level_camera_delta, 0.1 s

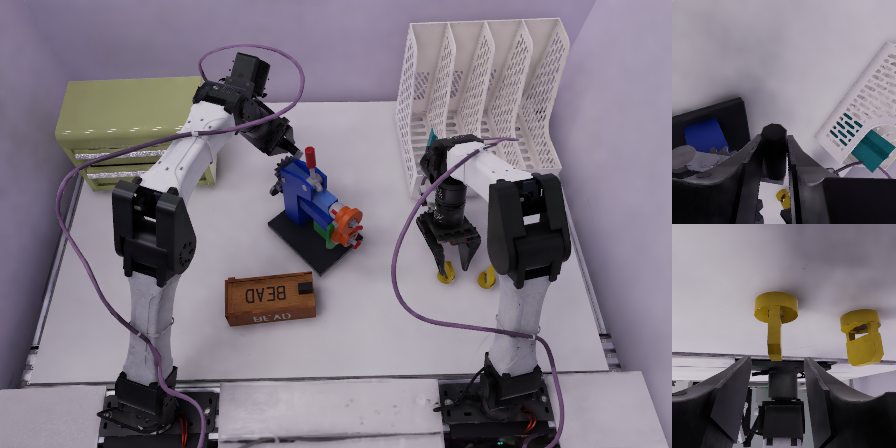R 256 897 434, 9 93 -35, 97 0 23, 45. L -88 798 663, 22 85 48, 62 -50 60, 19. Camera 952, 2 86 51, 100 -2 0

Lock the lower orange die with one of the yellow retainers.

R499517501501499500499 L500500500500500500481
